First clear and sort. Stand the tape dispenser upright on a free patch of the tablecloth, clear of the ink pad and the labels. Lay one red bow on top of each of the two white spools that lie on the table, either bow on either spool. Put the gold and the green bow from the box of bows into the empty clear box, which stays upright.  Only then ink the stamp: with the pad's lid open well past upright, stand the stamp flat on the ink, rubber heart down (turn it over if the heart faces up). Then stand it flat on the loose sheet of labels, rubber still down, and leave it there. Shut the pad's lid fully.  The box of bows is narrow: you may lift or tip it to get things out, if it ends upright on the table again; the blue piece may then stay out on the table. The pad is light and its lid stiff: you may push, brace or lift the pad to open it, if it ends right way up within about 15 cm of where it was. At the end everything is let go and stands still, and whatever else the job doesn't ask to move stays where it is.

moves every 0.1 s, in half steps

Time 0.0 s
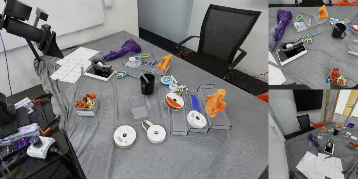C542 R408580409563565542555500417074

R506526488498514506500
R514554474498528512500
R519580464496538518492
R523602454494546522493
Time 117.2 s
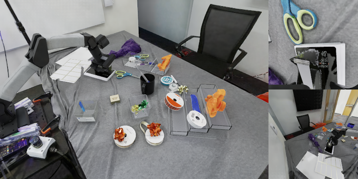C542 R435640468517595527446532422074

R508520512502498496460
R508520512502498498460
R502526508500498500460
R500528504498498500460
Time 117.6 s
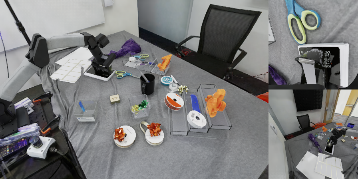C542 R436639469519594528446534423056

R500528504498498500460
R500528504500498500460
R500510504
R500492504
R498470500
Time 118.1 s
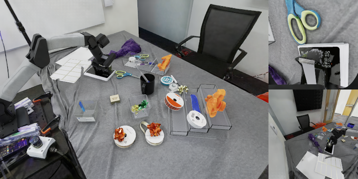C542 R436639469518594528446533423056

R494450496
R490428488
R484404480
R486406482
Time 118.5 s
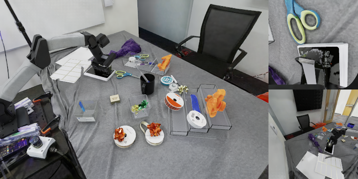C542 R436639469518595527446532422056

R486408484
R488408484
R490408486
R490408488
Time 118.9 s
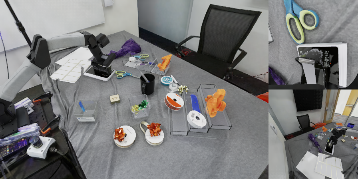C542 R435639468517595526446531422056

R490408488
R492410492506500496490
R500412502510500492490
R510418512514500488490
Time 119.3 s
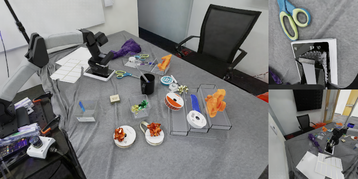C542 R432634465514596523446526420056

R516434518514500488490
R514462516510500492490
R508492512506500498490
R498516504
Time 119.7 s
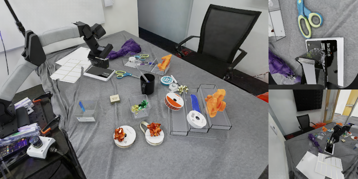C542 R434624467520594528448534422056

R496524500
R494522502
R496522500
R496522500
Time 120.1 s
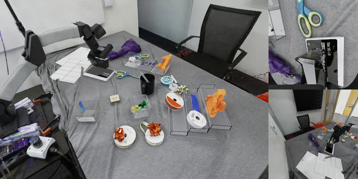C542 R434624467519594529448534422056

R498522500
R498520500
R500516500
R502514500
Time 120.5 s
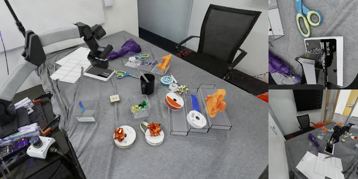C542 R433625467518594528448534422056

R502514500
R502510502
R502506502
hold
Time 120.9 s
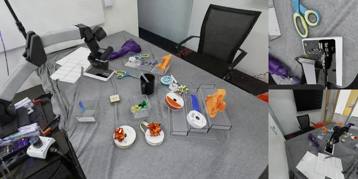C542 R433628467517595527447532421056

R502494502
R504490502
R504490502
R492496474502496498490
R481500446502490498490
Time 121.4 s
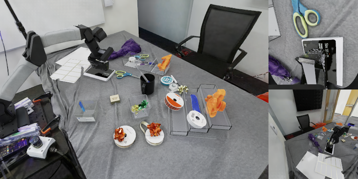C542 R432631466516595527447531421056

R473500426500486498490
R479476416504484494490
R495454424512482484490
R499444434516482482490
